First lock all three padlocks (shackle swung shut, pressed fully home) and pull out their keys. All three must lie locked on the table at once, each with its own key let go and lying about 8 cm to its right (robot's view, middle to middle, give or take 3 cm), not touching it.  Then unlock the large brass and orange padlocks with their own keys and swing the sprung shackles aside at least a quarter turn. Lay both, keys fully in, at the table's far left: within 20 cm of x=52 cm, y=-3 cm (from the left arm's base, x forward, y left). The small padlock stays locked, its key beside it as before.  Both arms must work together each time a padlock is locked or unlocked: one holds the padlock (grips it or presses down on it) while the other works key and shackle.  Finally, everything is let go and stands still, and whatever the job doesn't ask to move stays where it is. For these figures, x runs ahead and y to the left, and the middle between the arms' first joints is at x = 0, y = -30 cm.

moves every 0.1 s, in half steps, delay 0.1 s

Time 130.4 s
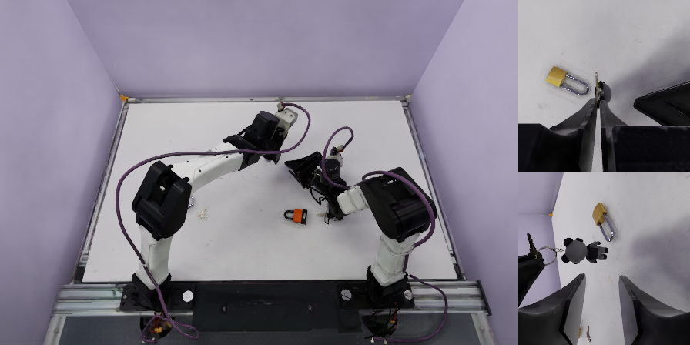C559 R525722389455537582543589483035 L514707398541565564580508440003

R522466462536464473500 L570508544508494491499
R520466463536464473500 L565506543507484488499
R520470461536464473500 L561508542504478486499
R522472462536464473500 L551510543501474481499
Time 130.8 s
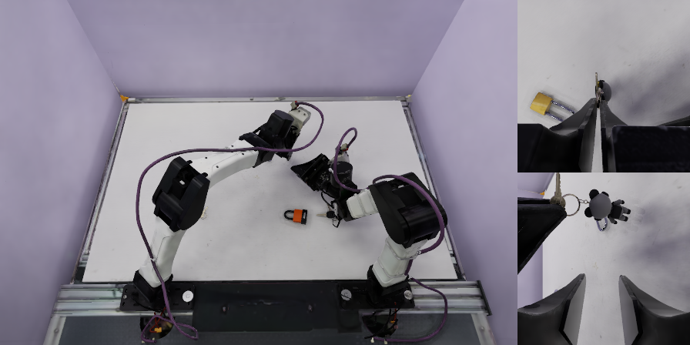C559 R530721384449535579555584498035 L525711403542564564580508440003

R521474460535464471500 L538512545498472478499
R521476460535462471500 L515516537493478475499
R519476459535462471500 L500518534491484471499
R520484456531462470500 L486520529489490470499
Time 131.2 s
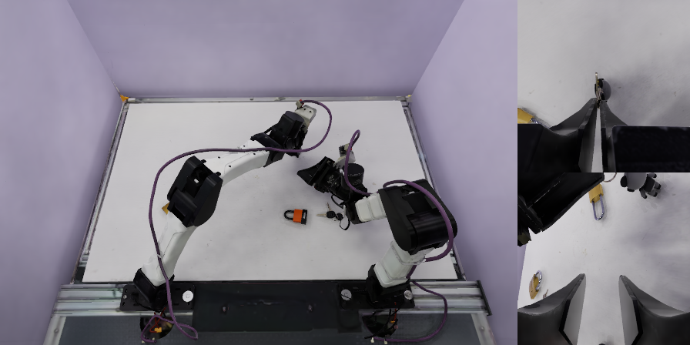C559 R535720380443532576564575516035 L531715407541562567585501447003

R520492454527462471500 L474528531486496469499
R519496452524460470500 L467538529484498469499
R519498452524460470500 L468546518483504470499
R518502449522460470500 L475548507481506470499
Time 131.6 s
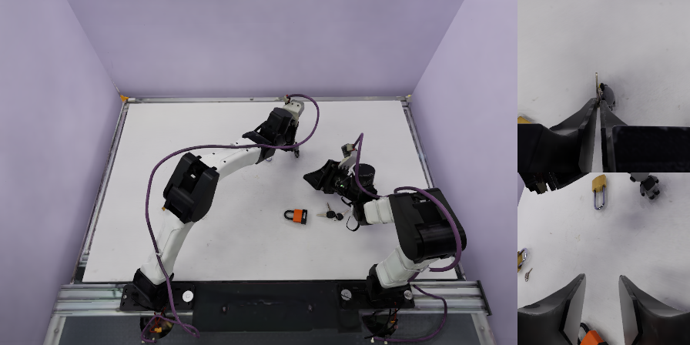C559 R539718377437532571569564533035 L526717412546559566586488451003

R517504447521458471500 L485538507484510467499
R516506447520458469500 L491524513488508466499
R516508447518458470500 L490522516488508466499
R514508448518458470500 L490524516488506468499
